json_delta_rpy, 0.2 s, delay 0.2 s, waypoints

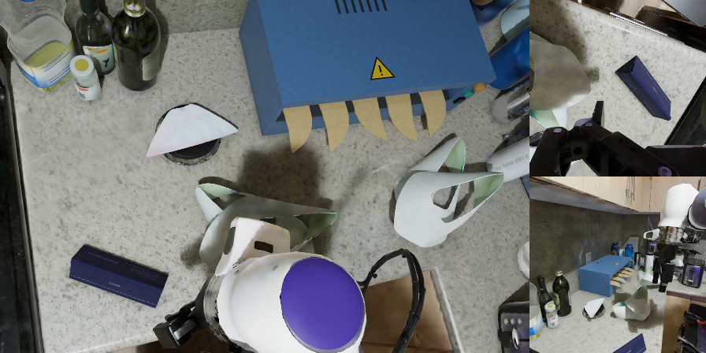R 320 136 260, 4 17 -98, -51 85 13, 88. Camera 301 203 953, 27 -23 -94, -6 -97 22

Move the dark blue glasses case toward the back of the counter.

{"arm": {"position": {"x": 25.7, "y": 44.3, "z": -61.6}, "rotation": {"roll": -4.2, "pitch": -0.8, "yaw": 14.5}}}
